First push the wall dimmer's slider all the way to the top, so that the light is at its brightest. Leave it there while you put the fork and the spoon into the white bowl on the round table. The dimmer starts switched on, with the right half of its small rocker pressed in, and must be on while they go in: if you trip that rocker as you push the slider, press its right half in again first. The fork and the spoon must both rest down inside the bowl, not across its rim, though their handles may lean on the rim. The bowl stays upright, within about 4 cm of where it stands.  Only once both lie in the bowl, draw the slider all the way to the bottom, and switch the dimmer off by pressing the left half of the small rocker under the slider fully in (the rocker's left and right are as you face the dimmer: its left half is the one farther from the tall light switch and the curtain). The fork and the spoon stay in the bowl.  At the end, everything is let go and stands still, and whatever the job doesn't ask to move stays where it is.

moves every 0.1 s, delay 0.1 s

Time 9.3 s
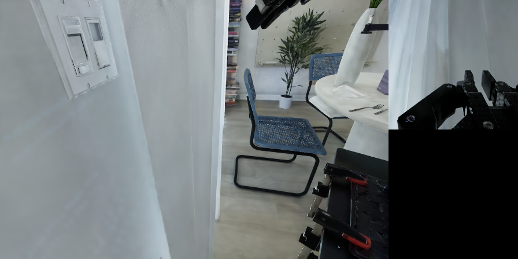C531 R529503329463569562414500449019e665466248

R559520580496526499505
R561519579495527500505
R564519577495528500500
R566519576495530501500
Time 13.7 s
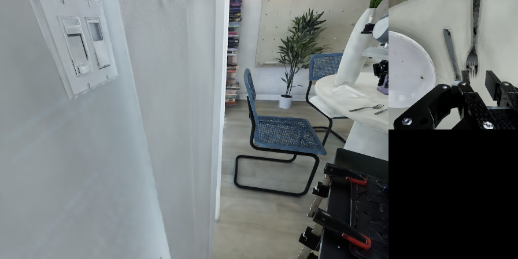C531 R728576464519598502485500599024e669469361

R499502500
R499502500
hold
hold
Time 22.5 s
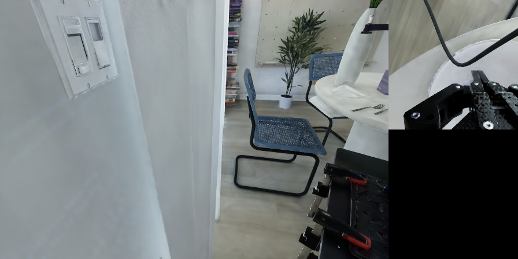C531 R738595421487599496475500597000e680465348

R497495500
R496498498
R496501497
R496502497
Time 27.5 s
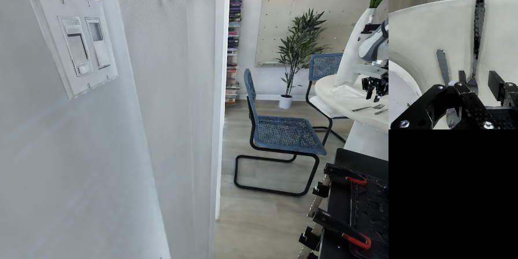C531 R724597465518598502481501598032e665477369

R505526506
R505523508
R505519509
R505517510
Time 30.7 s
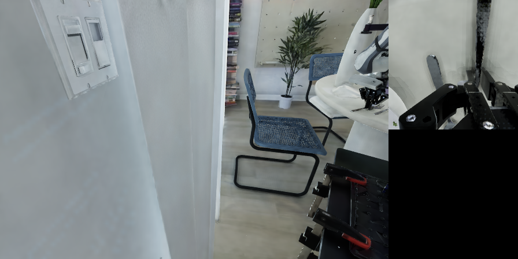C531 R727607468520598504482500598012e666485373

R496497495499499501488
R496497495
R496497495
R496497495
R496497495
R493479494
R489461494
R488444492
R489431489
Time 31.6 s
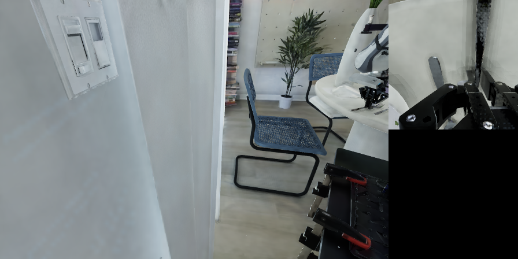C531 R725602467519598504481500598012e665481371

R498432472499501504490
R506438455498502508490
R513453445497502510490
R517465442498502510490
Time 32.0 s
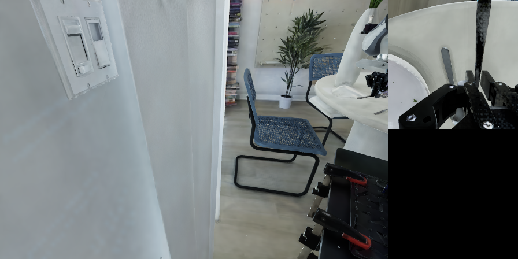C531 R725586460513599502482500598012e663470365

R515474447499502510490
R512483451499502510490
R511489453499501510490
R511491456499501509490
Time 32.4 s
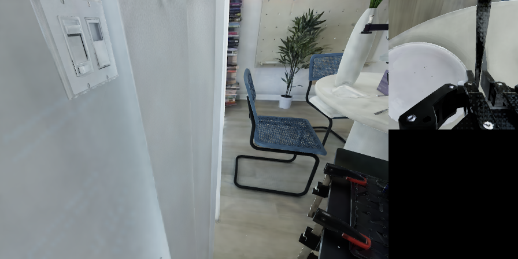C531 R730583444503600500484501599012e666463357

R512496456499501509490
R513500457499502510490
R513502459499502509490
R510498473500501506490
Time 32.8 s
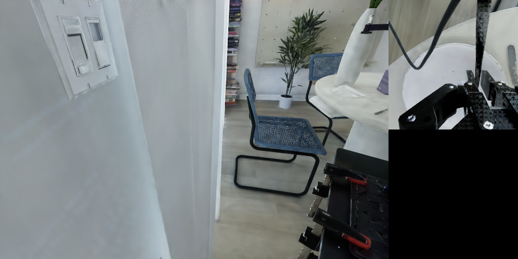C531 R734585430492600498486501599012e670461353

R507503481500501504490
R504506488501501503490
R504509490501501503490
R506508493
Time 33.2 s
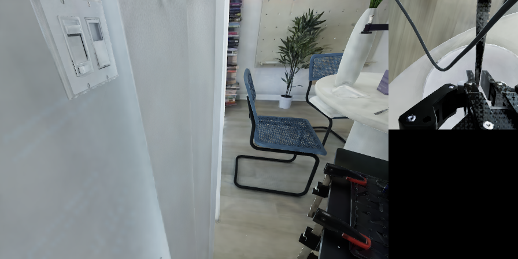C531 R734589424488599497487501599012e672461351

R509508497
R510508502
R510508505
R510508507
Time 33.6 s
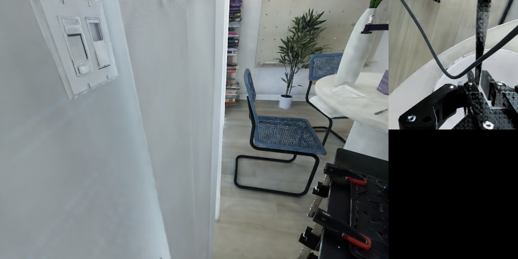C531 R733592421485599496487502599012e673462351

R511508508
R512508508
R512507508
R512504508502500498490
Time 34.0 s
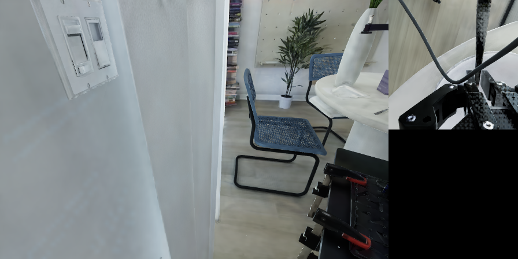C531 R733595421485599496487502599012e674463352

R512501508502500498490
R513499509502500498490
R513497510503500498490
R513497510503501498490
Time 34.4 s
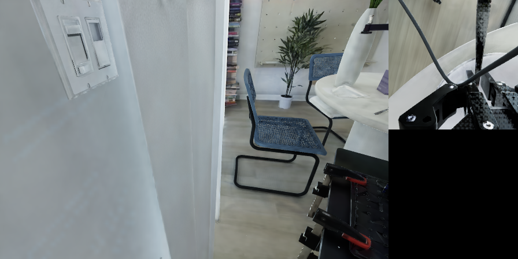C531 R733596421485599496486502599012e674464353

R512497509502501498490
R509499506
R505500504
R502502502
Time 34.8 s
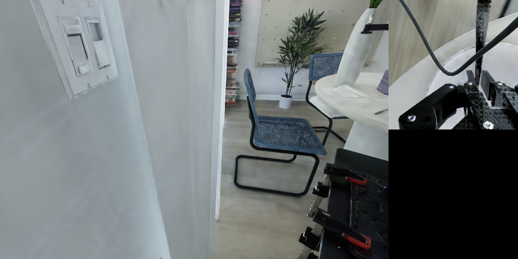C531 R736595423487599498487500599012e675464353

hold
hold
hold
R500498499
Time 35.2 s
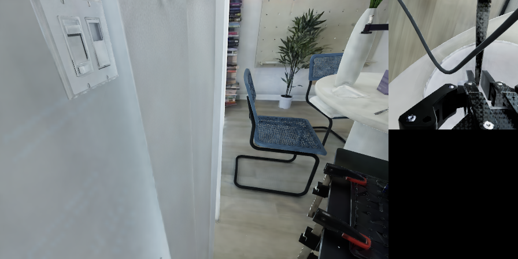C531 R736596423487599498487500599012e675465353

R500498499
R500498498
R500499498
R500499498
R500499498
R500499498500500500516
R500499498500500500516
R500499498500500500516
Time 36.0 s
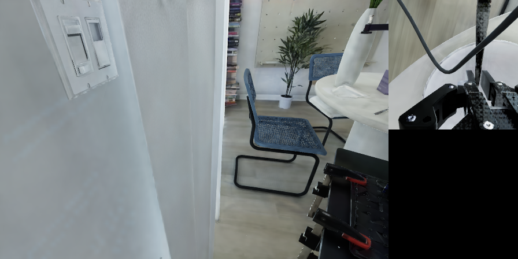C531 R736596423487599498487500599021e675465353

R499499498500500500507
R499499499
R499499499
R499499499
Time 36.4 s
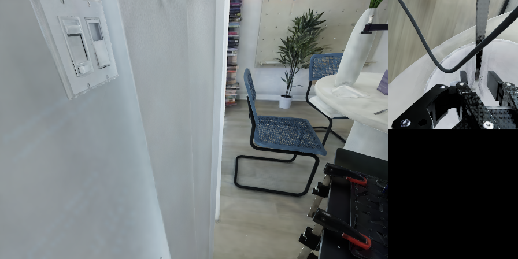C531 R737596423487599498487500599028e675465353

R499499499
R499499499
R499499499
R499499499
R500480500
R501460500
R503449514498497496500
R504444526495494494500
R505458547493491489500
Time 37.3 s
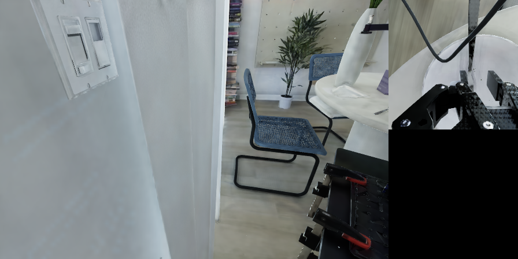C531 R738584426491600499485500599028e672462352

R506476565491488485500
R508492576490487483500
R511503582489486482500
R516509584488487481500
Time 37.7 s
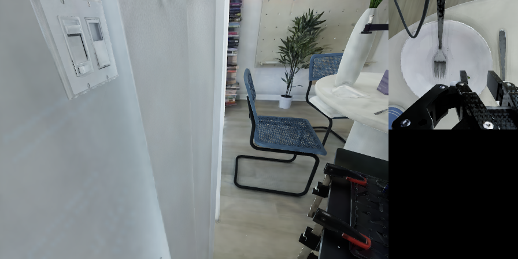C531 R738574445508599493473509596028e667466359

R520510585488487480500
R519511563491491486500
R516510542494494491500
R513507523496497495500
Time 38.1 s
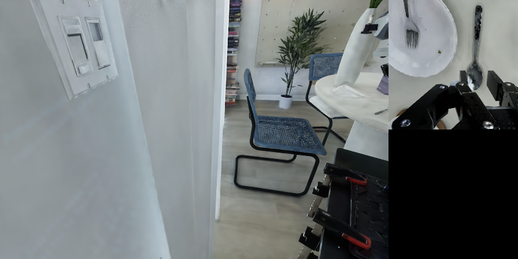C531 R741576464524596486465521591028e666481371

R510504510497499497500
R506503505497499499500
R502503504
R500502506
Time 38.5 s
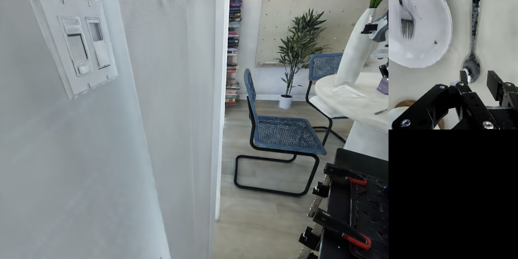C531 R743577464525595484466524591028e666488374

R500499508
R500496508
R500494506
R499494503
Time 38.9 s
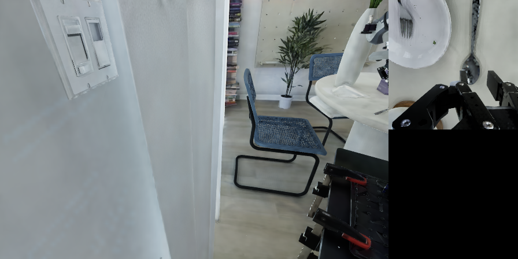C531 R743578466526595483465525590028e667491375

R499496500
hold
R498501498
R498501498
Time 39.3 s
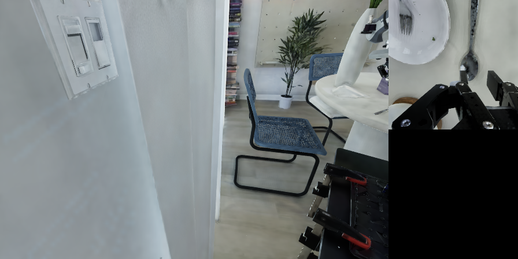C531 R744576467526595484464525590028e667491375

R498501498
R498501498
R498501498
R498501498
R499500498
hold
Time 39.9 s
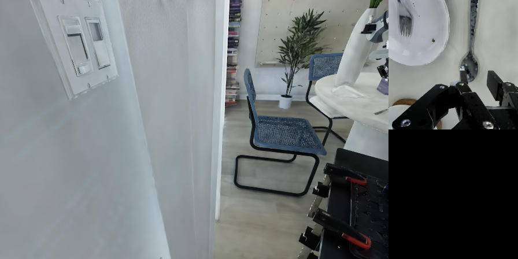C531 R743577467526595484465525590028e667491375

hold
R499498500
R499498500
hold
hold
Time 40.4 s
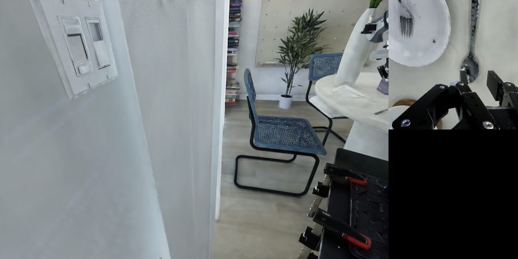C531 R743577466525595484465525590028e667491375

hold
hold
R500501502
R500501502
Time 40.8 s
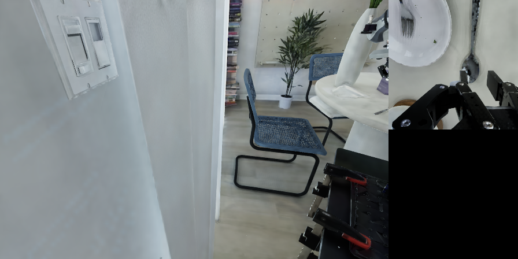C531 R743577466525595484465525590028e667490374

R500501502
R501501502
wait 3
R498515498500499497500
R496529495500498495500
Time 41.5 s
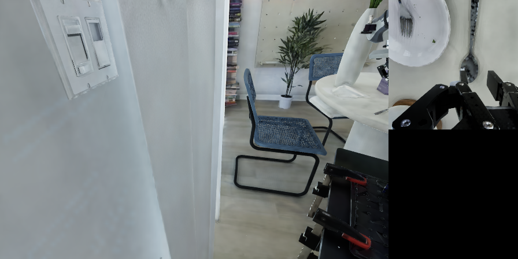C531 R743577466526595484464525590028e666490375

R495533492500498494500
R497538488499499493500
R501537486498500492500
R503528487498500492500
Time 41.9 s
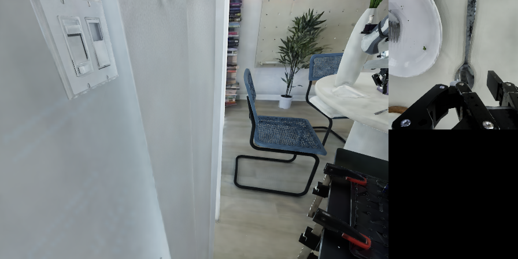C531 R741588466529595486462524589028e665490375

R508525489499500494500
R511522492499500495500
R513521494499501496500
R513520497499501496500
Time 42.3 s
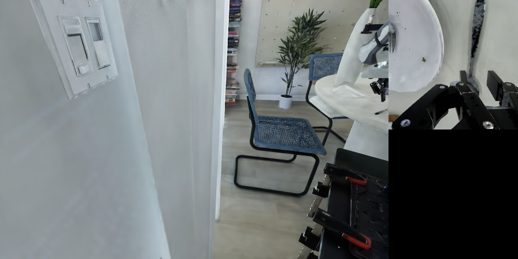C531 R742596462531594486462526589028e663490376

R511516500499501496500
R511514501500501496500
R512512502500501496500
R512511502500501497500
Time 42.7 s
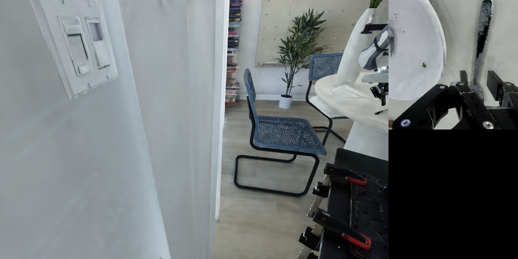C531 R743601461532594485462527589028e664492376

R511509503500501497500
R511509503500501497500
R511509504500501497500
R511510505500501497500
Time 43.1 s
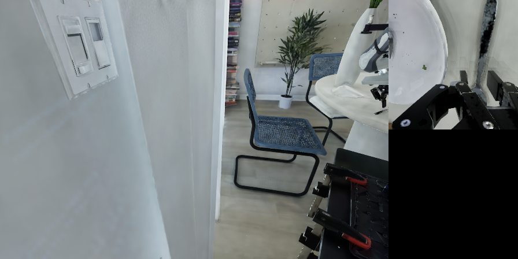C531 R744602460532594485463527589028e664493376

R510511506500501497500
R510509506501500497500
R510507507501500497500
R509505506501501497500
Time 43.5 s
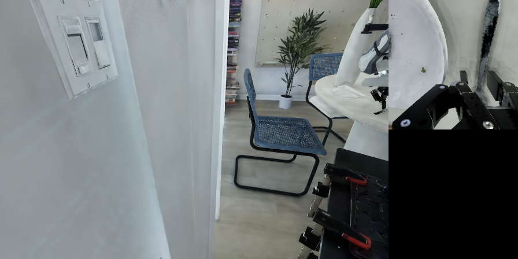C531 R744604460532594485462527589028e665494377

R509503506500501497500
R508503506500501497500
R508503506500501497500
R508503505
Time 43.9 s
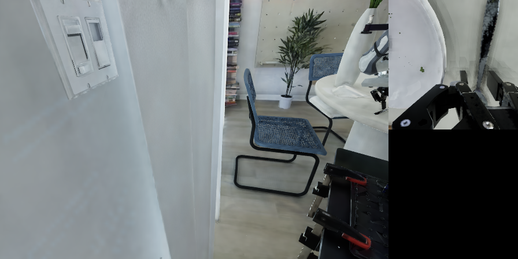C531 R744605460533593486463527589028e665495377

R507502504
R505500502
R502499500
hold
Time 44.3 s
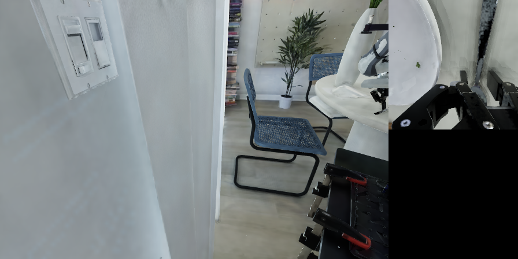C531 R747606462535593486464527589028e666497377

R498499497
R498499497
R498499498
R498499498
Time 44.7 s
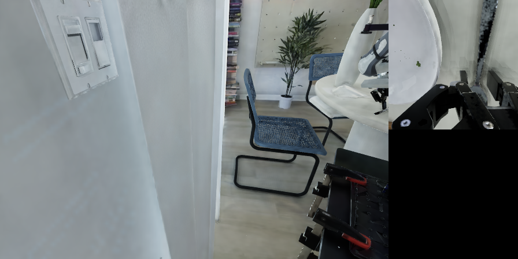C531 R747605462535593485464528589028e666498377

R498499499
R498499499
R498499499
R498499499
R499500500500500500487
R499501500500500500487
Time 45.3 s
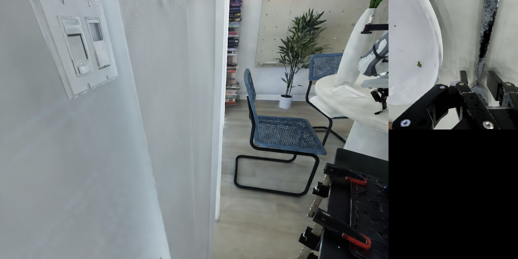C531 R747605461535593485464528589025e666498377

R499501500500500500475
R499501500500500500485
R499501500500500500486
R500501500500500500493
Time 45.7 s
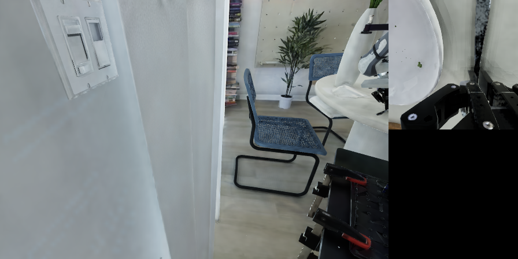C531 R747606461535593485464528589008e665497377

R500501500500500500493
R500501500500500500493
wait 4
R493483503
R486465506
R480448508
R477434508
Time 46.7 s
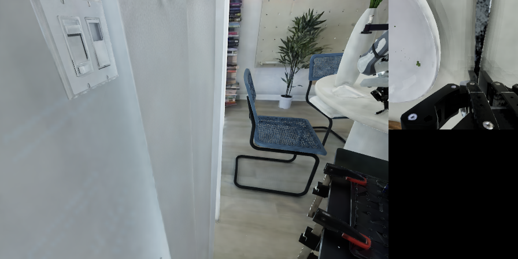C531 R744601463535592485464528589008e664495377

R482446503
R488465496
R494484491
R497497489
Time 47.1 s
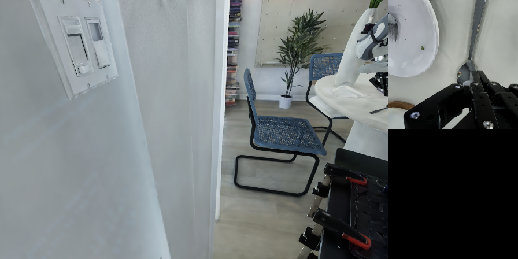C531 R740588467536592485464528589000e661489377

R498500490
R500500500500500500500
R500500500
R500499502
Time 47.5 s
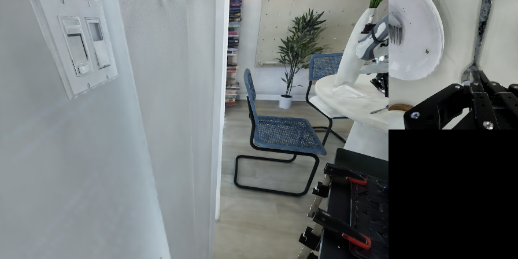C531 R740589465535592484464529589000e661489376

R500499502
R500499502
R500498502
R500498503
R499502502505502505516
R498506501509505510516
R499514498511506512523
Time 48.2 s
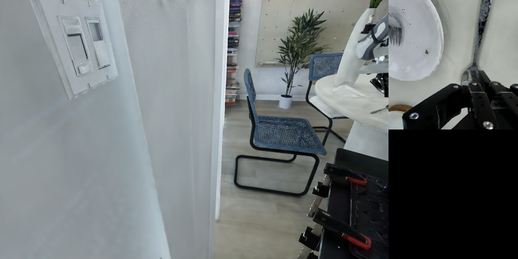C531 R740590465533593485466526590013e662489376

R501521496511505513513
R503526497508503510510
R502527498505500507500
R501525502504499504500
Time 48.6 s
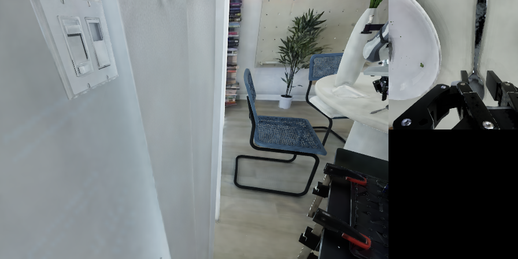C531 R742596462524597490470517594027e665489375

R500524505503498503500
R501522507503498502500
R502520507502498502500
R504517507502498502500
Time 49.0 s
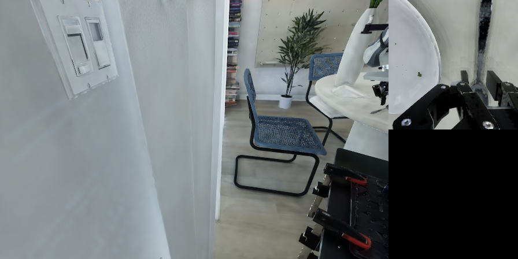C531 R741601461524597491470516594027e666490375

R504513507502498502500
R505511508503498502500
R506511509503498502500
R506512509503498502500
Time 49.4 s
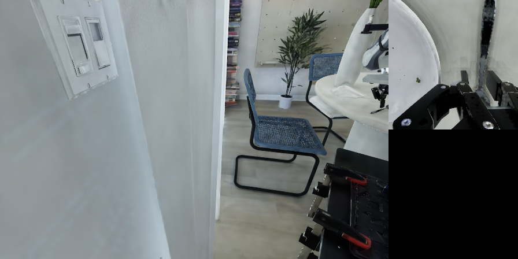C531 R741604461523597491470516594027e666491375

R505513509503498502500
R505511510503498502500
R504509510503498501500
R504507511502498501500
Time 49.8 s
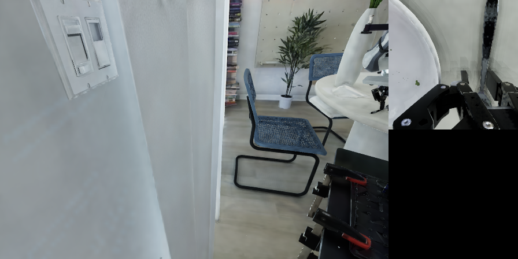C531 R742605461523597491470516594027e666492375

R504506510502498502500
R504505510502498502500
R504506509502498502500
R504505508
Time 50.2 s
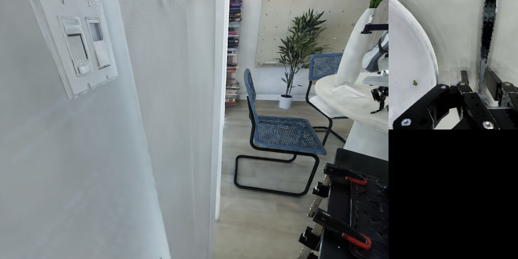C531 R742606462523597492469515594027e667493375

R503504506
R500500500500500500500
hold
hold
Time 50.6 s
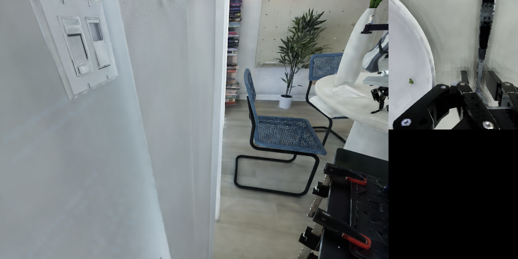C531 R743606462523597493468514594027e667494376

hold
R499501499500500500488
R499502500500500500488
R499502500500500500476
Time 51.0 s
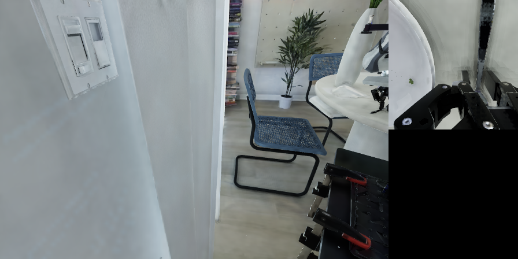C531 R743606462523597493468514594014e667494376

R499502500500500500486
R499502500500500500487
R499502499500500500493
R499502499500500500493
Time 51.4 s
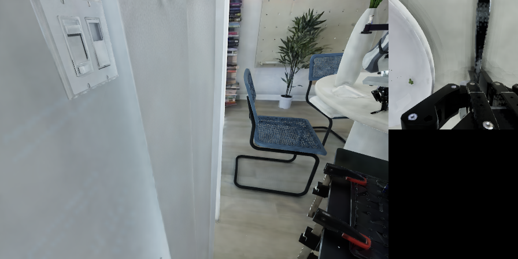C531 R743606462523597493468514594007e667494376

R499502500500500500493
R499502500
R499502500
R499502500
R499502500
R499502500
R499502500
R499502500
R499502500
R499502500
R499502499
R499502499
R499502499
R499502499
R499502499
R499502499
R499502499
R499502499
R498495500
R497489500
R493475501
R491460501
R490446497
R490434490
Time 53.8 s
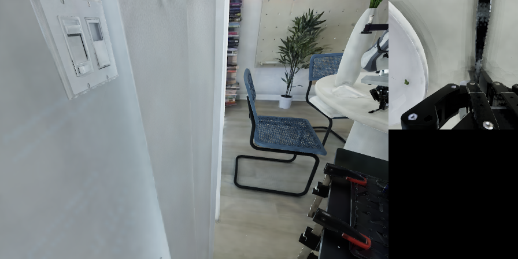C531 R740603465523597494468513594007e666492375

R491431471498504507493
R490434453497508514493
R493447441496510518493
R495459435497510519493
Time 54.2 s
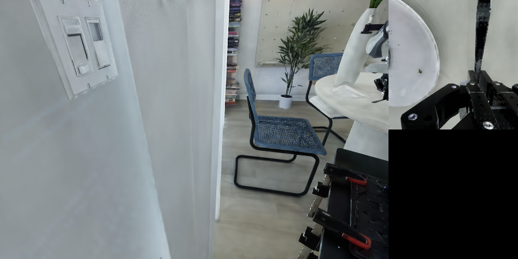C531 R739590459515599493473511596007e665482372

R493470443498508517493
R490485447498508517493
R487494451498507517493
R487497457498506515493
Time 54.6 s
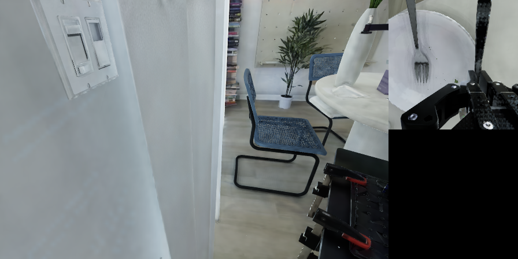C531 R740588446500600491480509598007e668476366

R489500465499504512493
R490500473499503509493
R490499480500502507493
R492495486500501505493
